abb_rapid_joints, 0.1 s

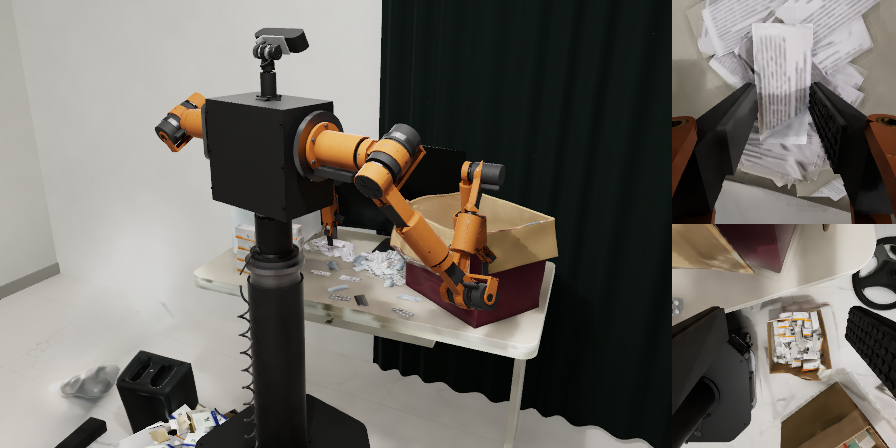R joints 122 -66 -83 -117 30 134 9, 374 -404 215, 25 1 -97, -1 -100 -1, 73. L joints -120 -99 108 -65 10 85 52, 635 335 51, 24 12 -96, -92 -29 -27, 35. Camera -1033 -1088 918, 72 61 -34, 64 -76 0
T_ROB_R: MoveAbsJ [122.2,-66.0,-83.3,-116.7,30.3,134.4,8.7], vmax, fine, tool0;
T_ROB_R: g_MoveTo 72.6;
T_ROB_L: MoveAbsJ [-120.1,-98.8,107.8,-64.7,9.9,85.1,52.1], vmax, fine, tool0;
T_ROB_L: g_MoveTo 35.3;

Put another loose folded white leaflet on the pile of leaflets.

T_ROB_L: MoveAbsJ [-120.0,-98.0,109.3,-64.4,8.6,84.6,50.9], vmax, fine, tool0;
T_ROB_L: g_MoveTo 24.0;
